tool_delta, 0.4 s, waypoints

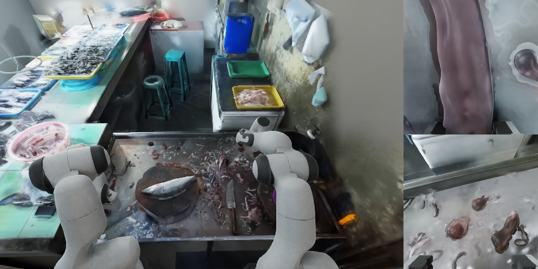R 356 951 839, 3 94 35, 98 5 -21, 65. L -568 1117 410, -6 95 -32, 99 0 -17, 36. Camera 1129, 1 73 68, 100 -1 0

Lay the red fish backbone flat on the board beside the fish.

R477457602480514533503 L500500500500500500499
